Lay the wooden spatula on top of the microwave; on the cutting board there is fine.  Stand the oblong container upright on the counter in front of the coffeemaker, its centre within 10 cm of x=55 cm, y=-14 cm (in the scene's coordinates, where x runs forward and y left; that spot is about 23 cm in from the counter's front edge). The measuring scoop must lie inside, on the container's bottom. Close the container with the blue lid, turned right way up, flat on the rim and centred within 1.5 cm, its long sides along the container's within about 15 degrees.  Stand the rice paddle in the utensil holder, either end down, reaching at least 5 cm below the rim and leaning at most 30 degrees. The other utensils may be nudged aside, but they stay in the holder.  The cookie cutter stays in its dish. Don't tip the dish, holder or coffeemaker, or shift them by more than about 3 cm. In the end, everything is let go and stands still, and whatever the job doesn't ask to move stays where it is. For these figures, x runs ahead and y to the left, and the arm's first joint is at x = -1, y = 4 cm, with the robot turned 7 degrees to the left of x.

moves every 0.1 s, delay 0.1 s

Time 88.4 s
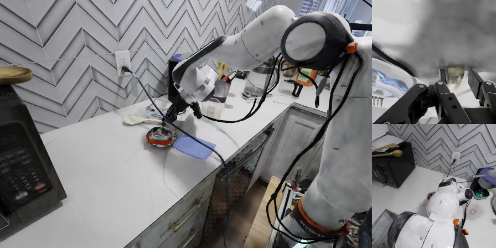C533 R477624438440580497505499400033e575511363

R500498500500500500469
R500499499500500500479
R500499499500500500481
R500499499500500500481
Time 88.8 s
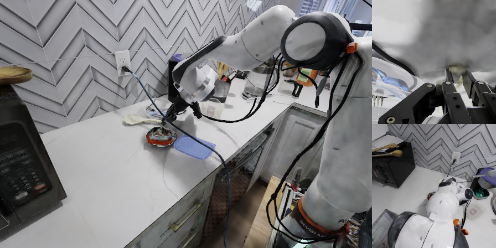C533 R477623439440580497505500400020e576510363

R500499499500500500481
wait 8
R511487500
R521475501500500501490
R534466499500501502490
R544462494499502502490
R551468486499504501490
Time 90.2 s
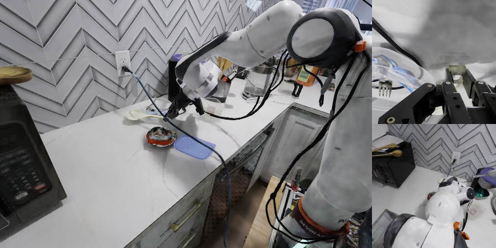C533 R479619441440580499503501400020e578509361

R553474480498506501490
R553480475498507500490
R539487478498505501490
R540490479498506501490
